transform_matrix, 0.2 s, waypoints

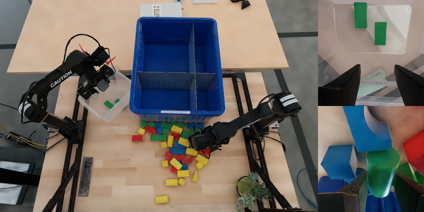R 8 -189 34, 41 19 -89, -43 90 0, 27. L 202 313 175, 4 -3 -100, -77 63 -5, 39. Camera -304 22 1037, 42 0 -91, -2 -100 -1
right matrix: -0.804 -0.431 0.408 0.008 -0.385 0.902 0.194 -0.189 -0.452 -0.001 -0.892 0.034; gripper: 0.027
left matrix: -0.633 -0.773 0.038 0.202 -0.774 0.632 -0.029 0.313 -0.002 -0.048 -0.999 0.175; gripper: 0.039

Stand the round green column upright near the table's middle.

right matrix: -0.803 -0.433 0.410 0.009 -0.386 0.901 0.198 -0.189 -0.455 0.000 -0.891 0.050; gripper: 0.000
left matrix: -0.632 -0.774 0.040 0.202 -0.775 0.631 -0.029 0.313 -0.003 -0.050 -0.999 0.175
